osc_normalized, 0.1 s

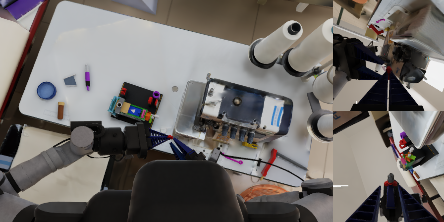R 217 -27 183, 80 58 -12, -34 28 -90, 37. L 232 -2 181, 6 -93 -36, 93 18 -32, 5. Camera 145 -1 1159, 18 0 -98, 0 -100 0

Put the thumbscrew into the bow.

[-0.032, -0.026, 0.004, 0.000, 0.000, 0.000, 0.27, 0.000, 0.000, 0.000, 0.000, 0.000, 0.000, 1.00]
